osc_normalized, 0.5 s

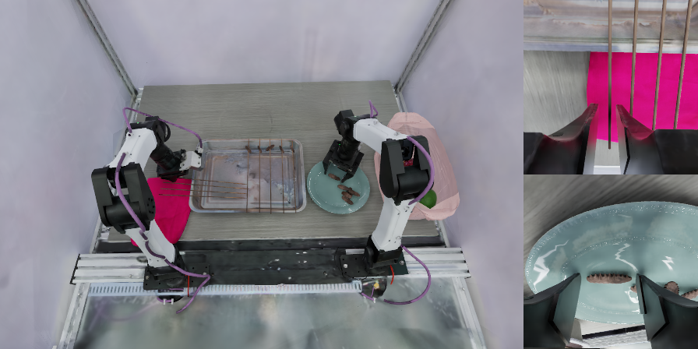R 319 -241 24, 0 0 -100, -56 -83 0, 60. L 320 322 70, -2 -28 -96, -100 3 1, 17. Camera -154 37 941, 47 -1 -88, -5 -100 -1

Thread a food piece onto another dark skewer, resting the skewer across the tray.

[0.002, 0.001, 0.019, 0.003, 0.004, 0.002, -0.01, -0.007, 0.008, 0.007, 0.014, 0.000, -0.003, 1.00]
